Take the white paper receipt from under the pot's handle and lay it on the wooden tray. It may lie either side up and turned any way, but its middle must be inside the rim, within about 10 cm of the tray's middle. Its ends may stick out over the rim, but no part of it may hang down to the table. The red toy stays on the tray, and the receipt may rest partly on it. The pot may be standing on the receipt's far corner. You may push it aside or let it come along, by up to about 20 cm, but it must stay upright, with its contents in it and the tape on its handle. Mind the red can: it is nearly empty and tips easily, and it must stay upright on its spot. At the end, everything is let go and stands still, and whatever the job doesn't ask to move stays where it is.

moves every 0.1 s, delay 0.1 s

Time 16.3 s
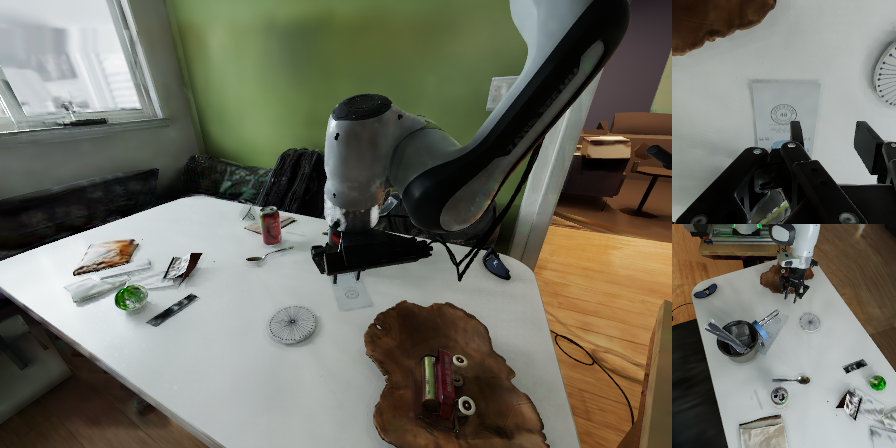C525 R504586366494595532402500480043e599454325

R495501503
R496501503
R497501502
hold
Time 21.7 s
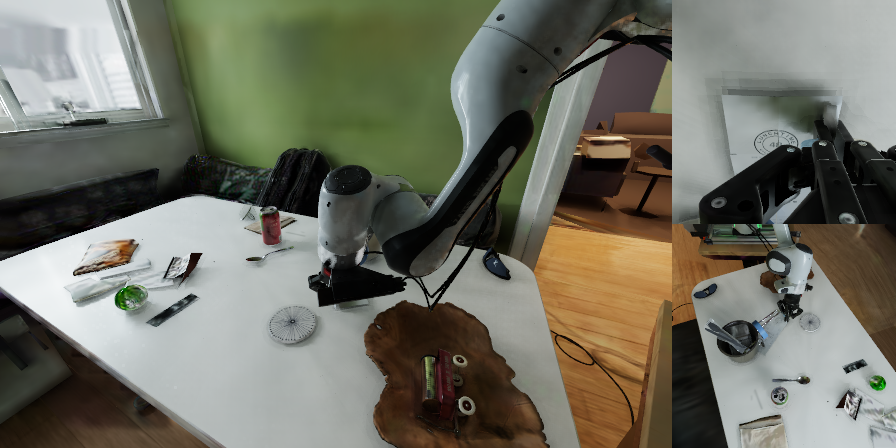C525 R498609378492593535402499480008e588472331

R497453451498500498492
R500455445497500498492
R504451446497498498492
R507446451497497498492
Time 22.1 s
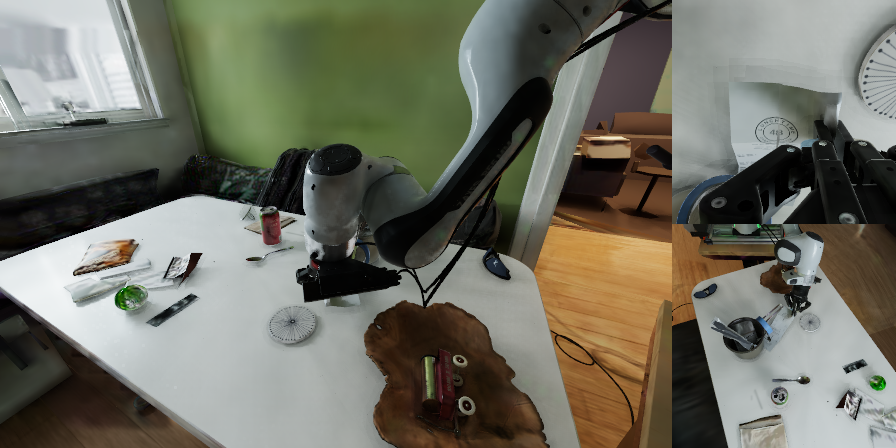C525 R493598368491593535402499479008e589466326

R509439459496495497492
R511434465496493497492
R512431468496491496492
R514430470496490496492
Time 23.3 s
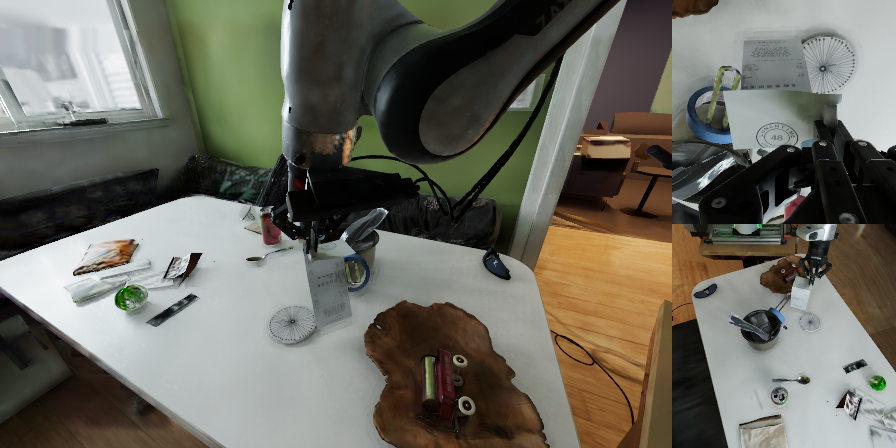C525 R489559352485595528407497462008e604446317

R519493494498498496492
R517492494498498496492
R515491495499499497492
R511491496
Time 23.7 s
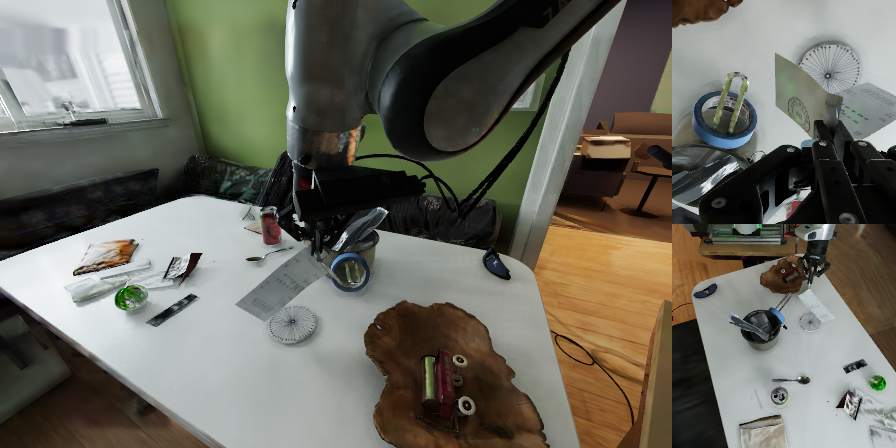C525 R491559351487596527408499461008e605445316

R507495498
R503498499
hold
R498502501
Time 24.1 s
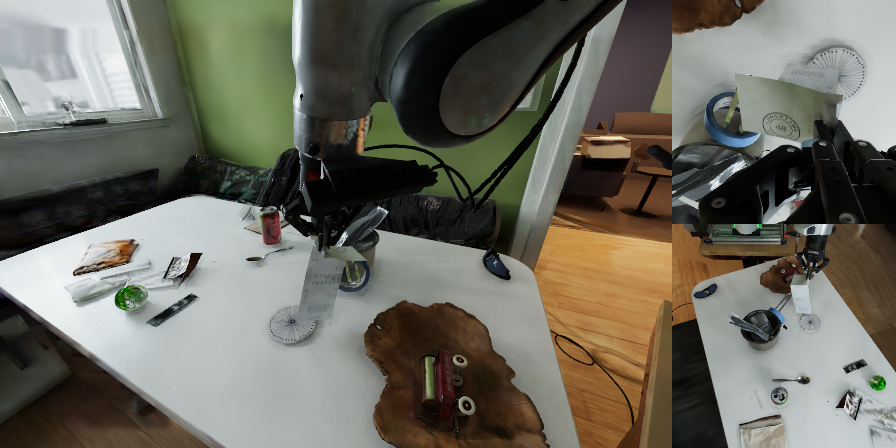C525 R494557350489596527408500461008e607443315

R497502501
R496502501
R496502501
R496502501
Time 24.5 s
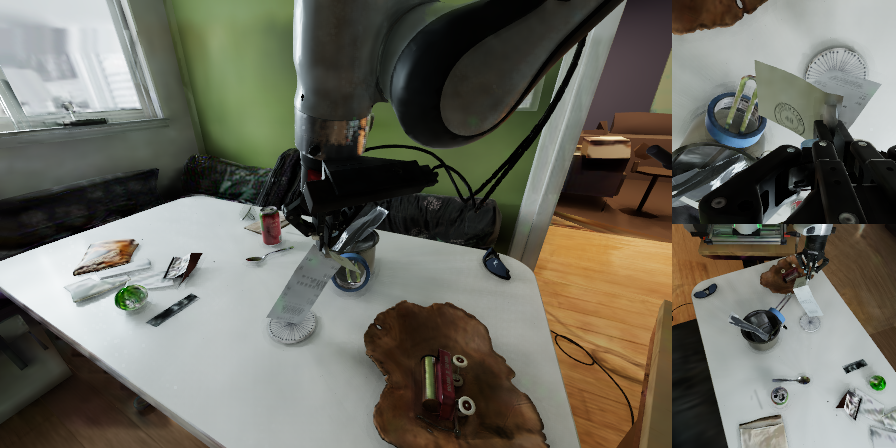C525 R494557350489596527408500461008e607443315

R496502501
R496502501
R496502501
R496501501
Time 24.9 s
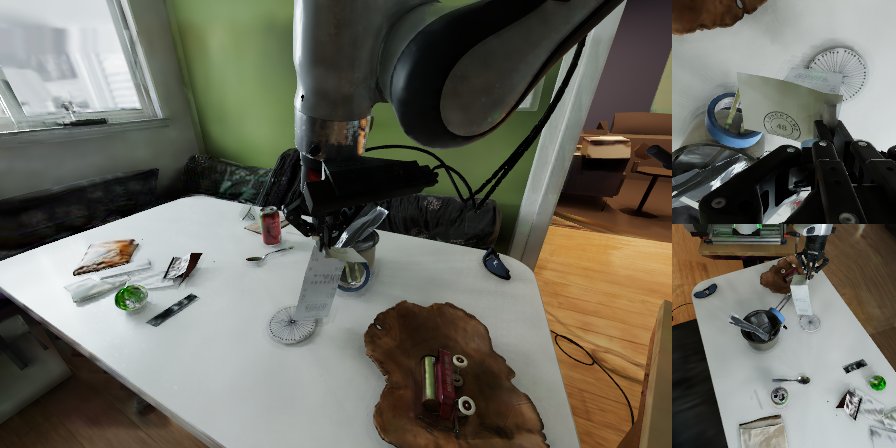C525 R494557350489596527408500461008e607443315

R496501501
R497500501
R498500500
hold
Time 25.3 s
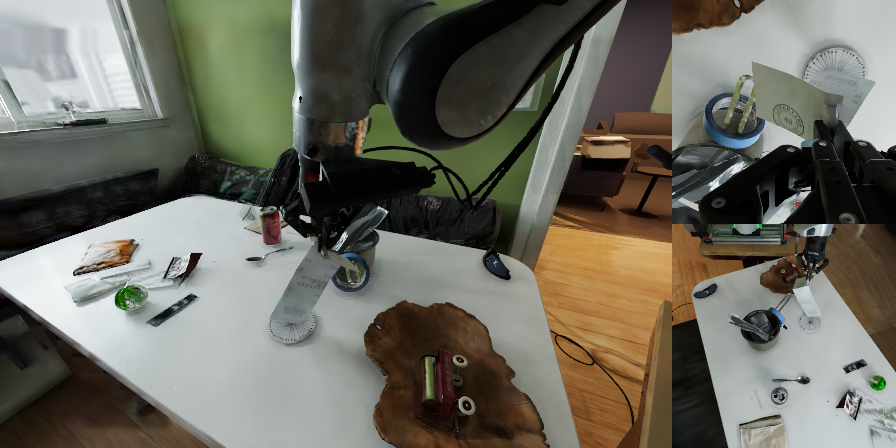C525 R494557350489596526408500461008e607443315

hold
hold
hold
hold
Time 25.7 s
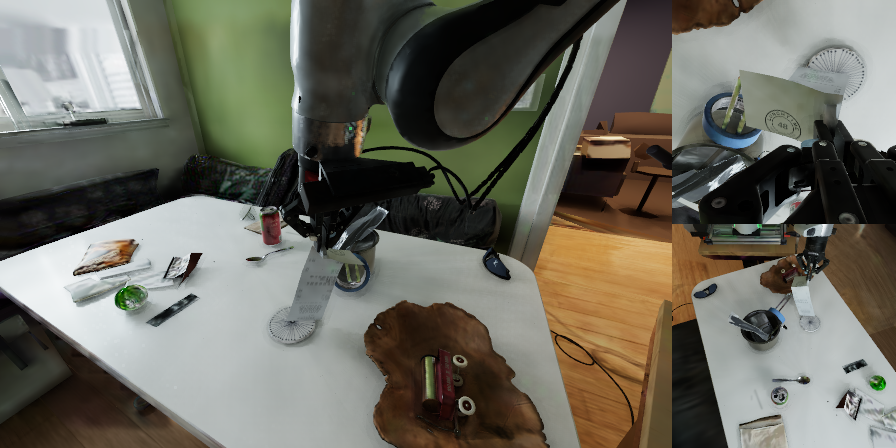C525 R494557350488596526408500461008e607443316

hold
hold
hold
hold
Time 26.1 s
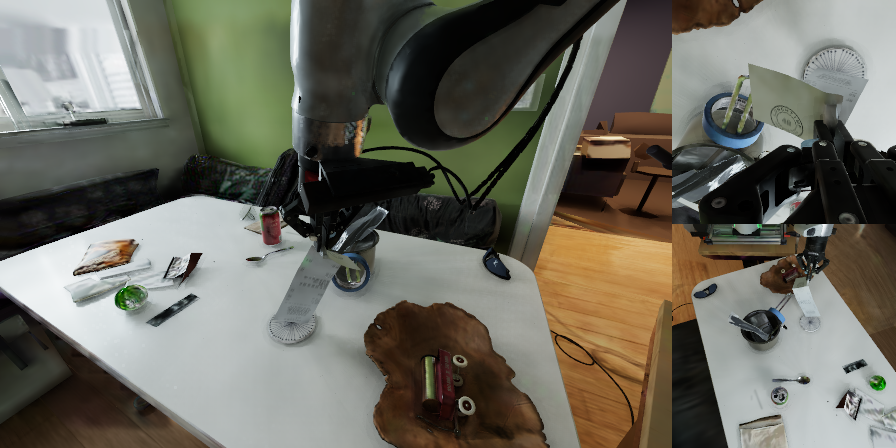C525 R494557350488596526408500461008e607443316

hold
hold
hold
hold
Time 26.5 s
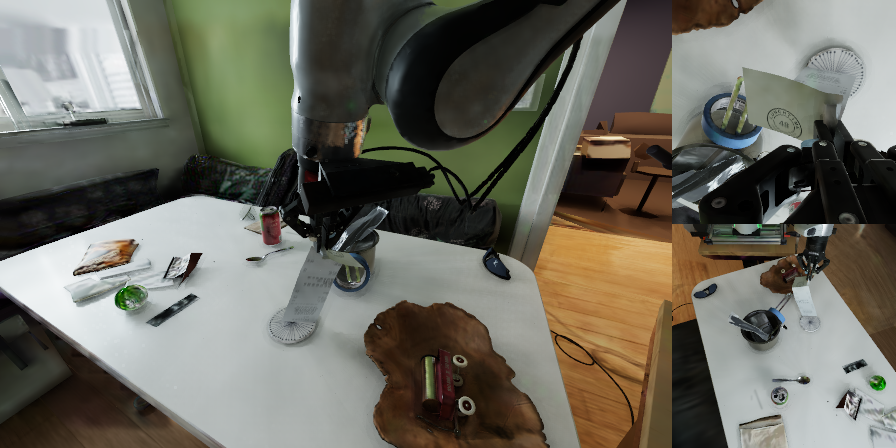C525 R493557350488596526408500461008e607443316

hold
hold
hold
hold
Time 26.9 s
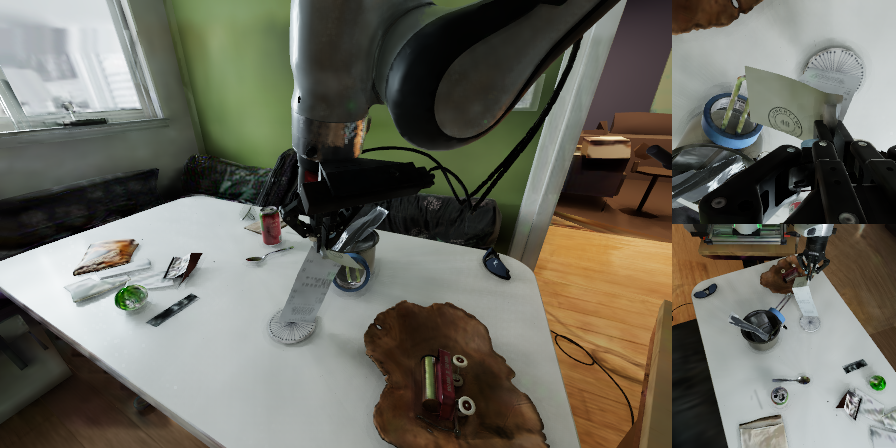C525 R493557350488596526408500461008e607443316

hold
hold
hold
hold
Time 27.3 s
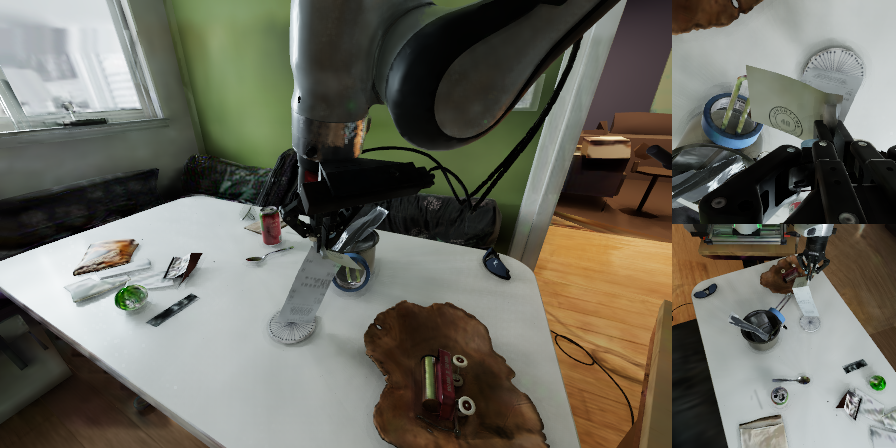C525 R493557350488596526408500461008e607443316

hold
hold
hold
hold
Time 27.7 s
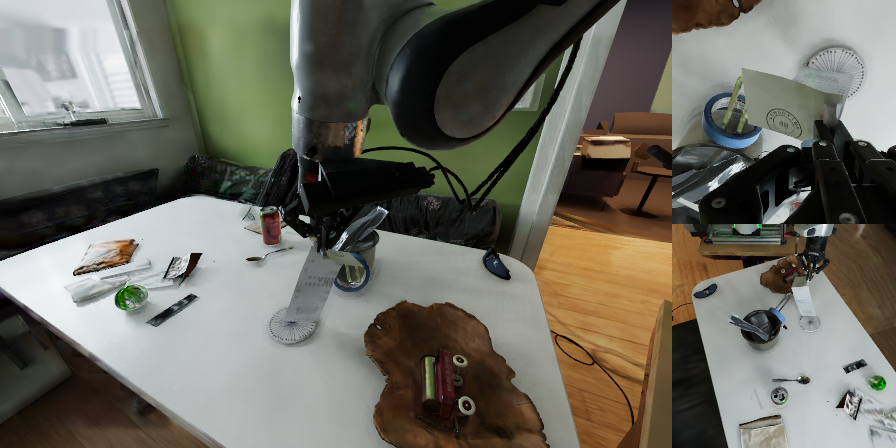C525 R494557350489596527408500461008e607443316

hold
hold
hold
hold
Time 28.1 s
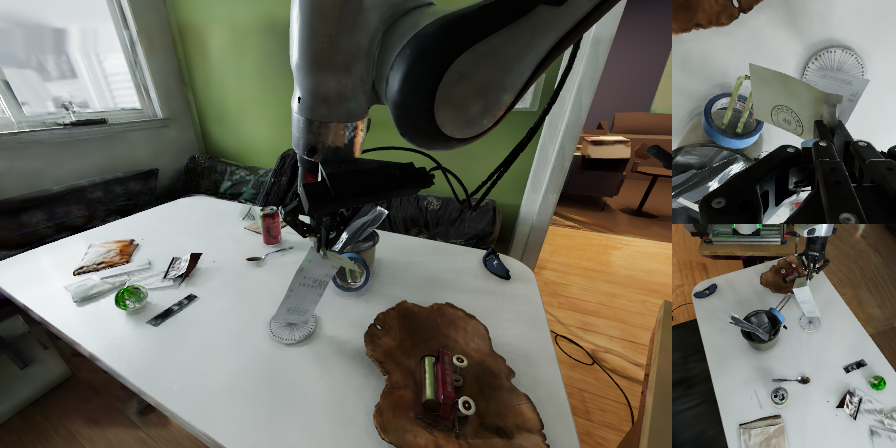C525 R493557350488596527408500461008e607443315

hold
hold
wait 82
R512499491499495499492
R524498482498490498492
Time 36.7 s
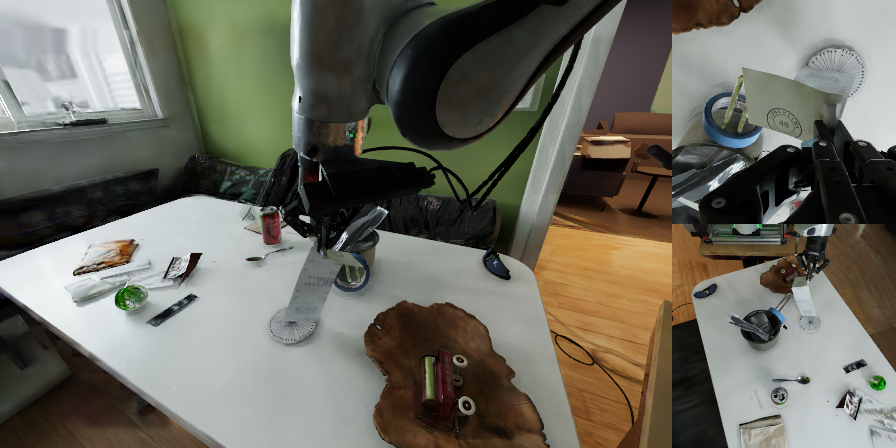C525 R494557350488596527408500461008e607443315

R537497477496485497492
R547495476495482497492
R548493479496482497492
R552494487496482497492
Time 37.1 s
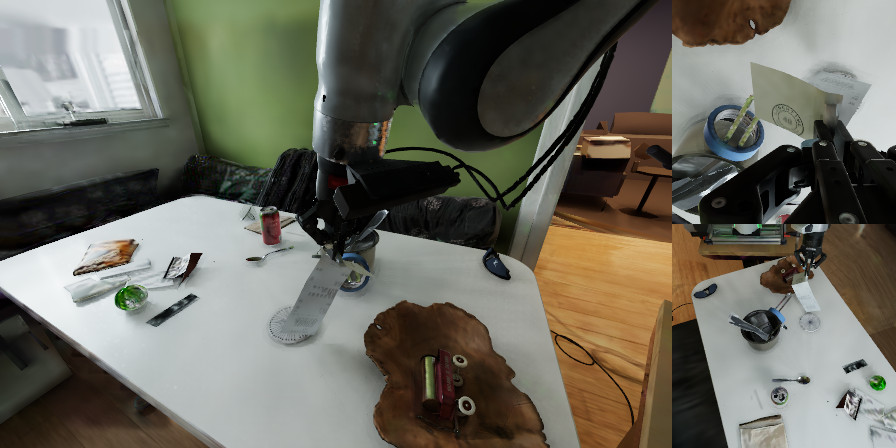C525 R501558345487597522414500449008e612439312

R555496492497482497492
R556497496496482497492
R543497498498487498492
R542499492498488499492
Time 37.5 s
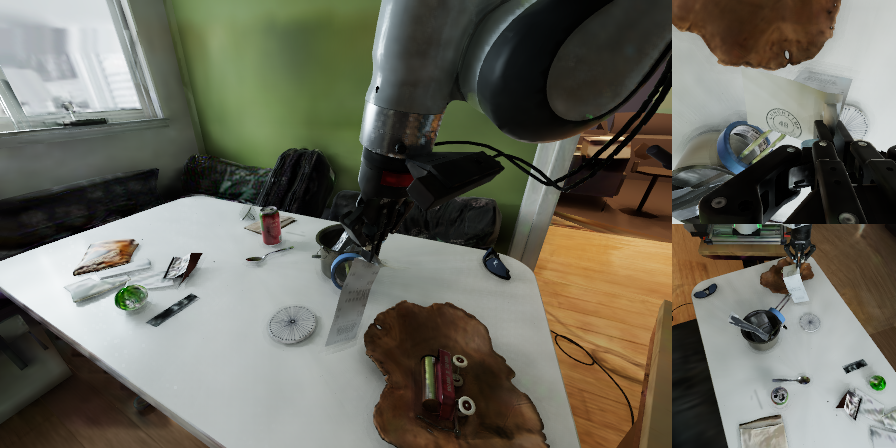C525 R517558343487598515424500435008e622434306

R541501486498488499492
R546503481498487499492
R537501485499490499492
R533502480500493500492
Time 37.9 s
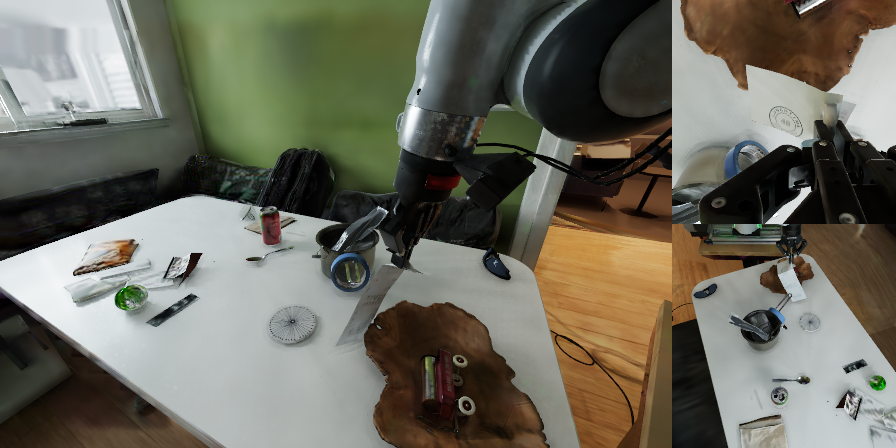C525 R528560339487599511431499428008e628431300

R530505473501496500492
R530509466501497500492
R523506470
R521509469
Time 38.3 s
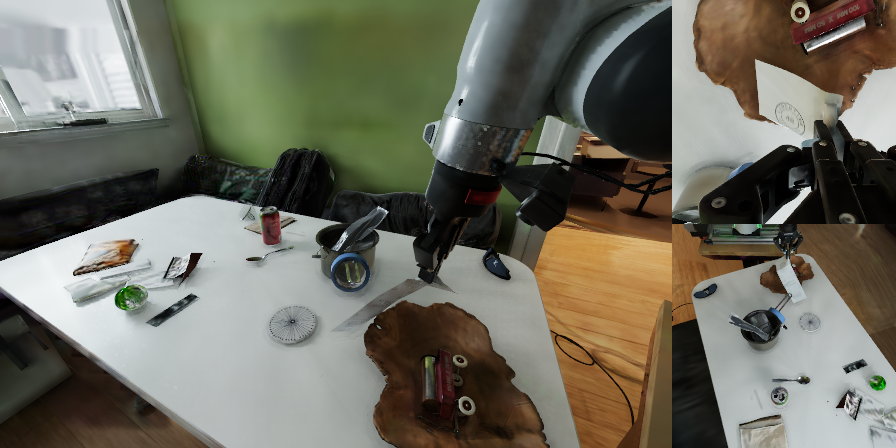C525 R536563332488599511433500426008e632429295

R520512467
R521516463
R516513469
R515515469
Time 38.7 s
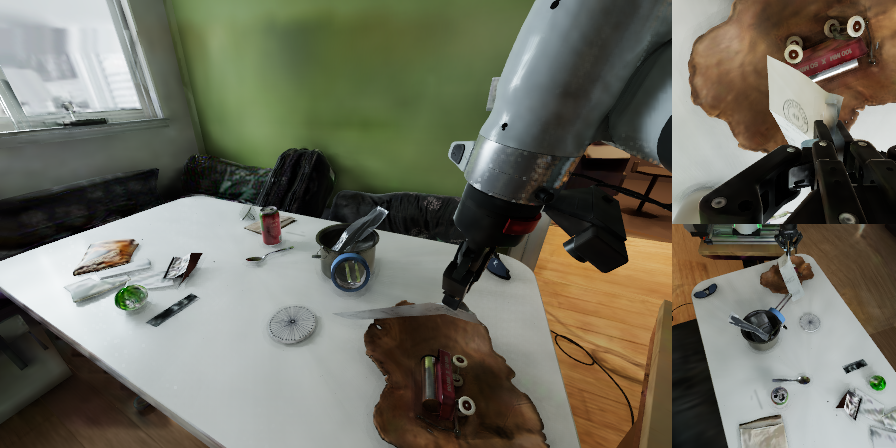C525 R542568324488599512434501425008e634429292

R515517469
R516522465
R512518472
R511523473
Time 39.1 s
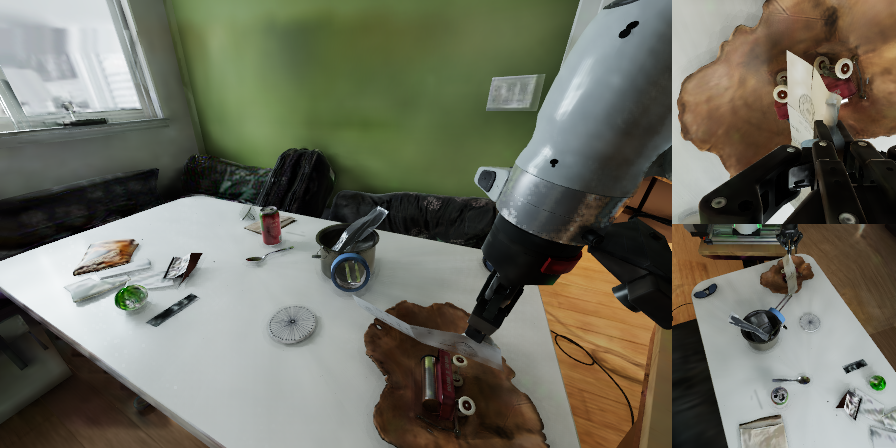C525 R547574316487599512433500426008e634429290

R509527475
R508532476
R504526481
R500525483496500501492
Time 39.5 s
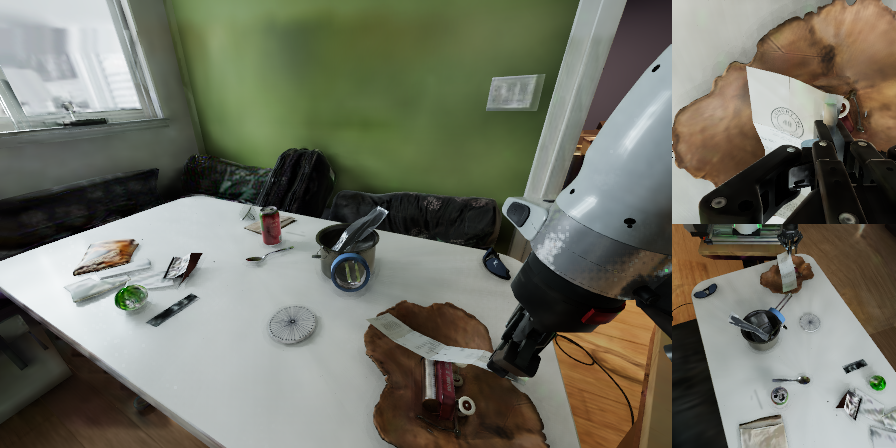C525 R553582308488598515434503425008e631430293

R496522485496500501492
R494520486
R492518488
R490514492
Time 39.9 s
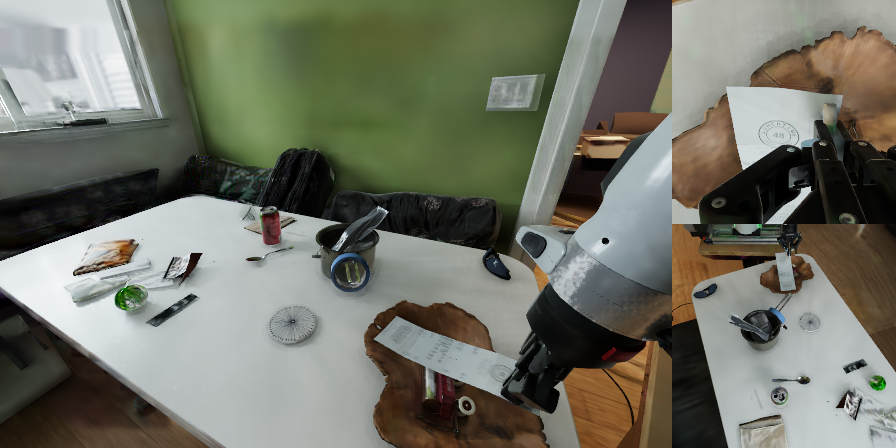C525 R555588305488598513434502425008e626431300

R489512493
R489510493
R489509493
R490509493
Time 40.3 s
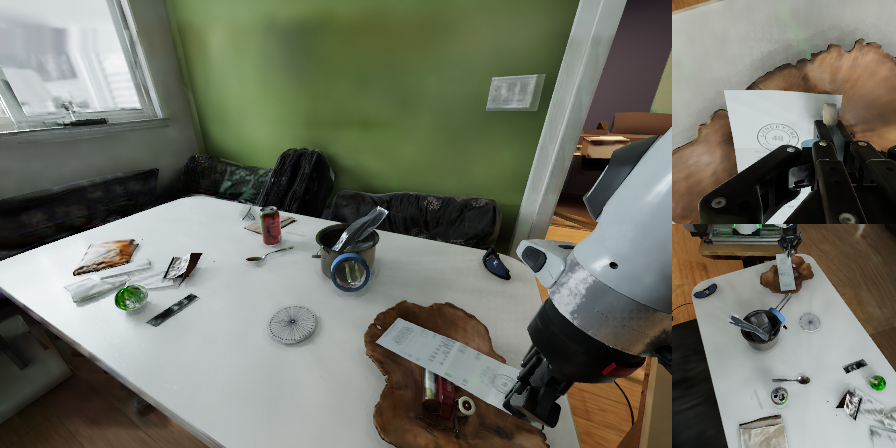C525 R556591303487599511434500425008e622433306

R490509494
R490507496
R489505498
R489503500
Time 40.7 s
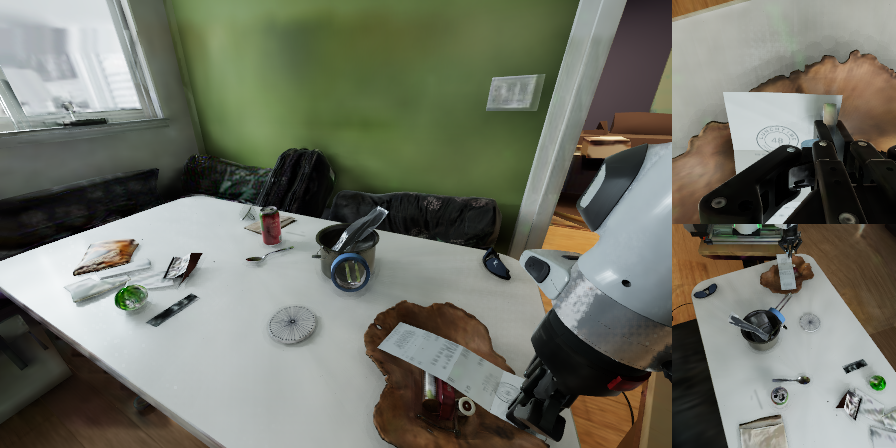C525 R556593302487599510433499425008e620435308

R489502501
R489501501
R489501501
R491501501
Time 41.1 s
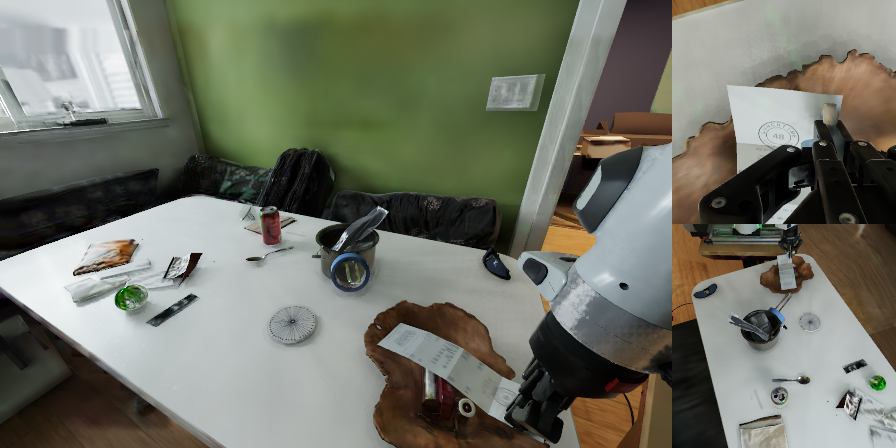C525 R555593302487599510433499425008e619435309

R494501501
R497501501
hold
hold
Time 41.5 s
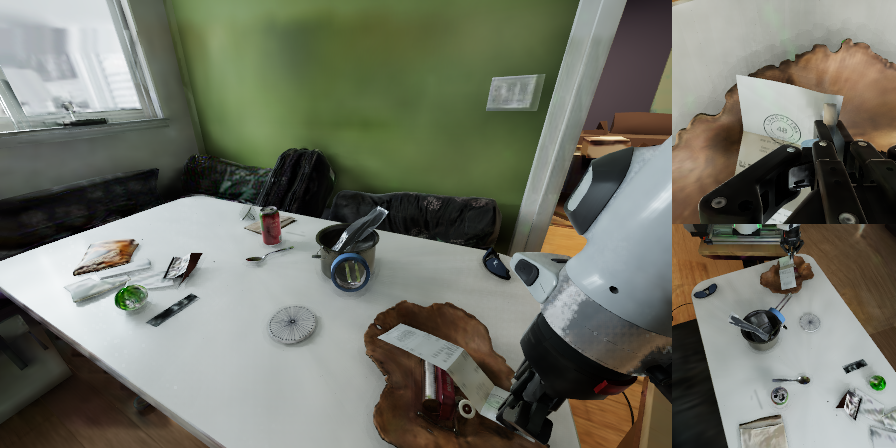C525 R553594302487598511434500425008e618436310

hold
hold
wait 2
R501500500501500500540
R501500500501500500540
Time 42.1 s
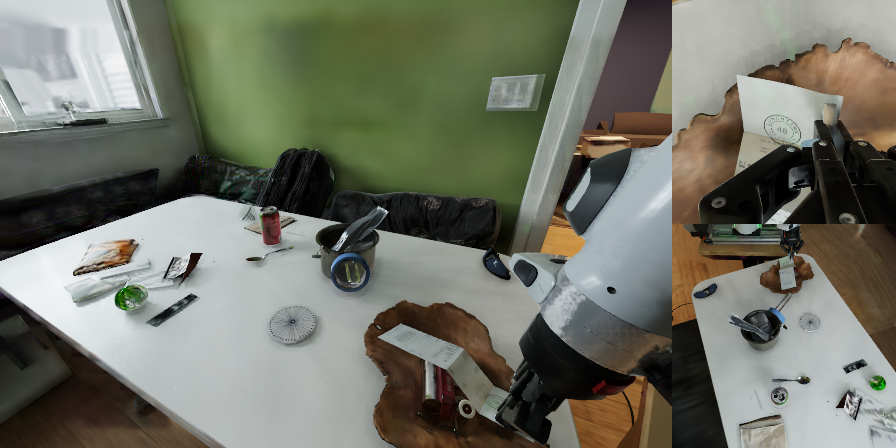C525 R553594302487599511434500425009e618436310

R501499500501500500540
R501499500500500500540
R501499500500500500540
R500499500500500500540
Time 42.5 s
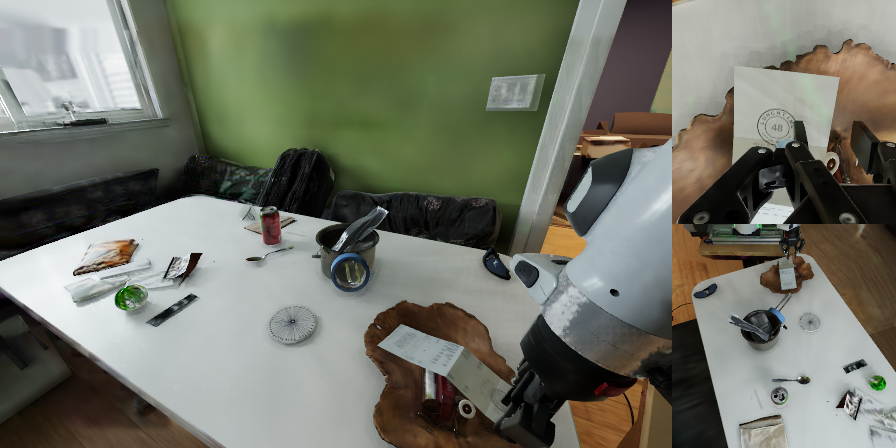C525 R553594302487598512434500425043e618436310

R500499500500500500540
R500499500500500500530
R500499500500500500521
R500499500500500500512
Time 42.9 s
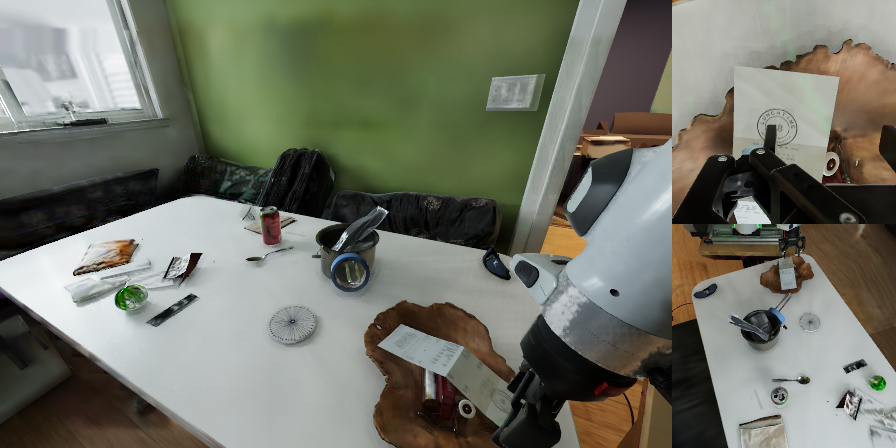C525 R553594302487598512434500425080e618436310

hold
hold
hold
hold
hold
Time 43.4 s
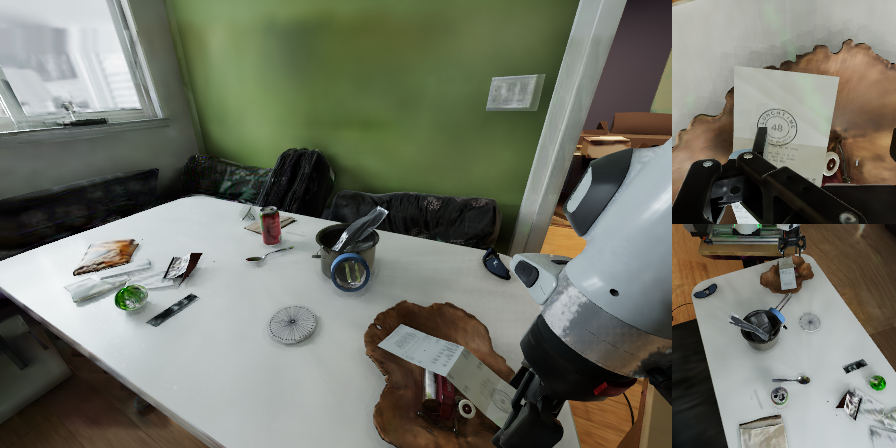C525 R553594302487598512434500425087e618436310

hold
hold
hold
R501493499
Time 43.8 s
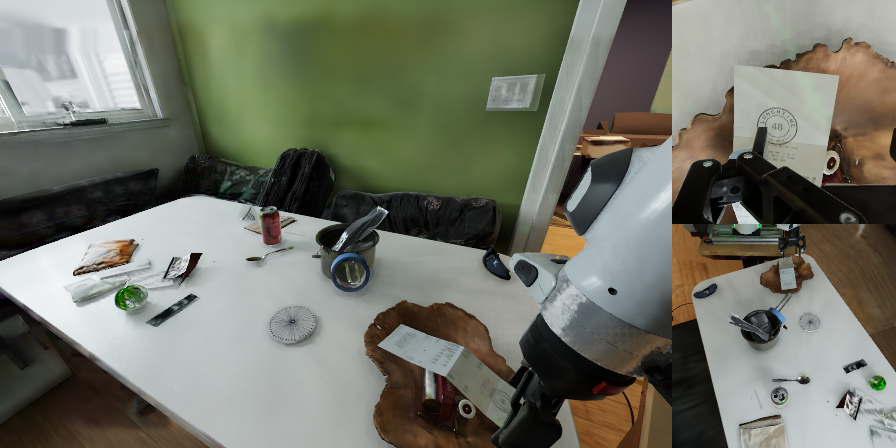C525 R553594302487598512434500425087e618436309

R502487499
R503476498
R504468498
R506461501
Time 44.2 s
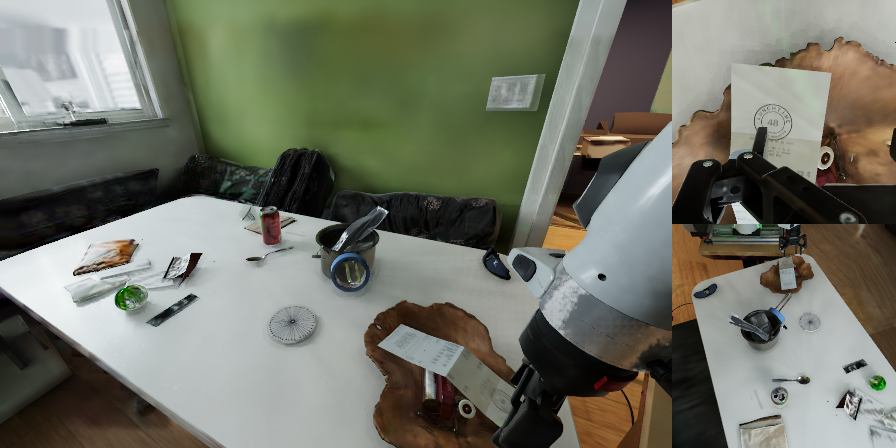C525 R552590300489599510433500426087e622433303

R507457504503499502500e557483428
R508458506503499503500e558487437
R506458503503499503500e558491449
R506468503503498502500
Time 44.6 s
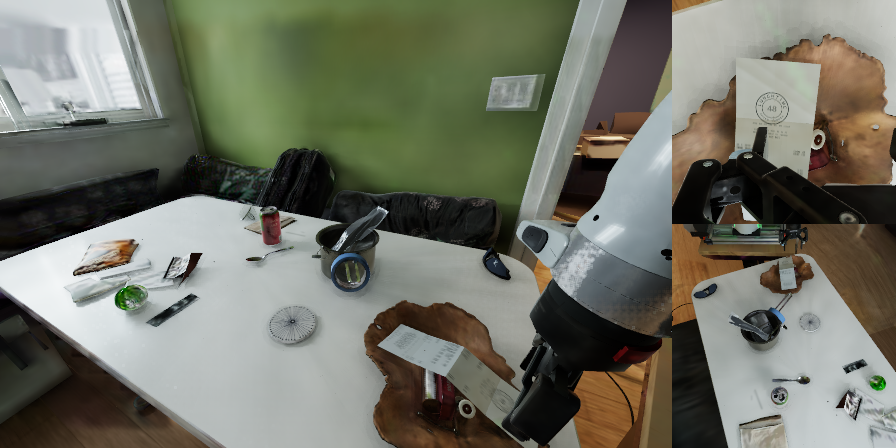C525 R553580300488599509433498426087e633430290

R505479504503499501500
R506492505
R506499505
R505502503
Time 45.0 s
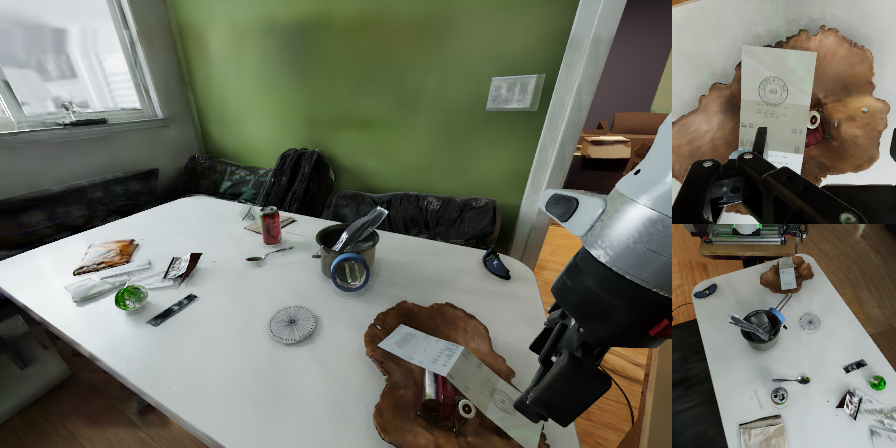C525 R554575300485598512434499425087e641428283

R503502502
R502502501
hold
hold
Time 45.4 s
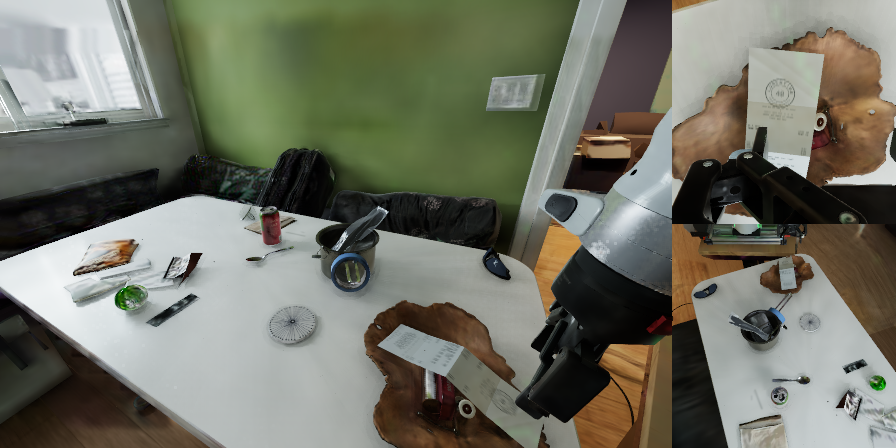C525 R555575301486598512433500425087e642428283

hold
R498500499
R498500499
R498500499
R498500499
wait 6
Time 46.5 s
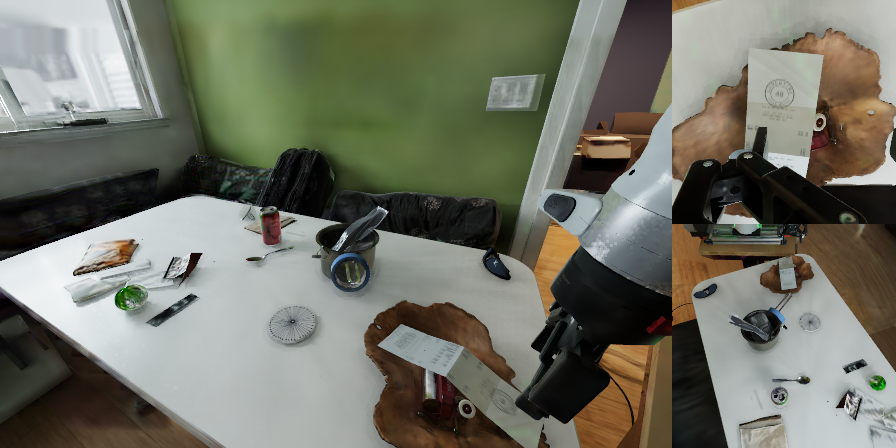C525 R555575301487598512433500425087e642428283

hold
hold
hold
hold
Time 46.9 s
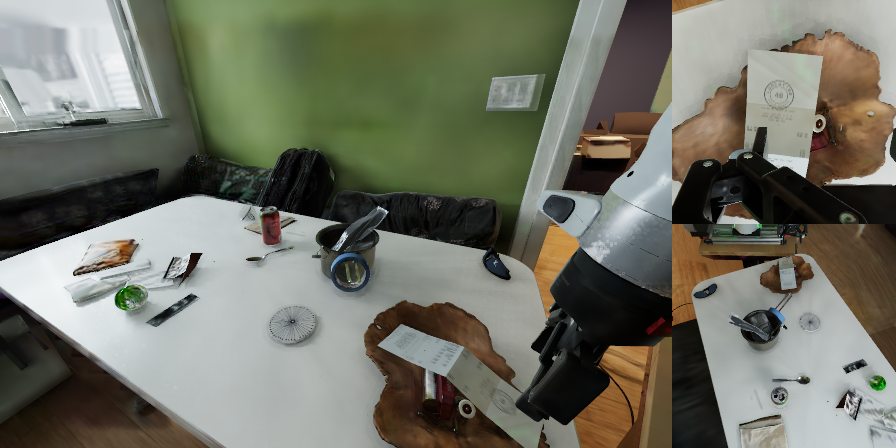C525 R555575301487598512433500425087e641428283

hold
hold
hold
hold
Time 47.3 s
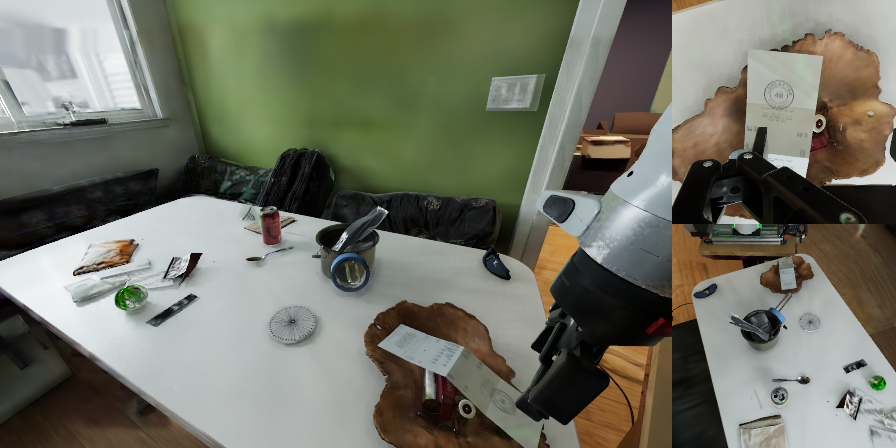C525 R555575301487598512433500425087e641428283

hold
hold
hold
hold
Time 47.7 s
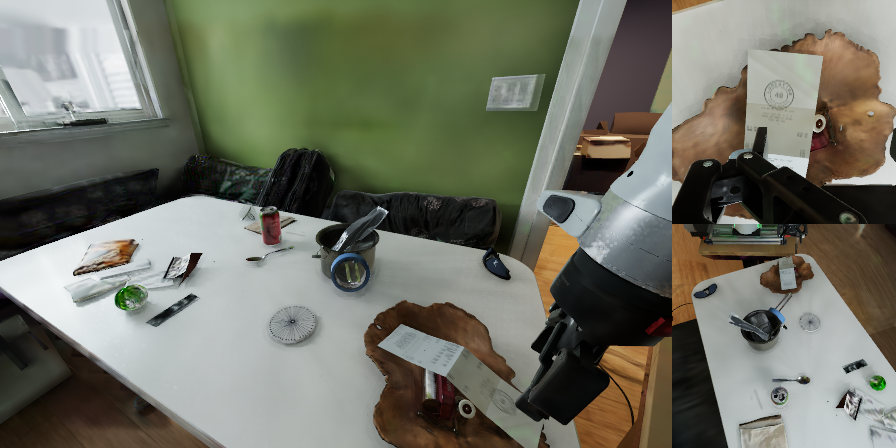C525 R555575301487598512433500425087e641428283

done
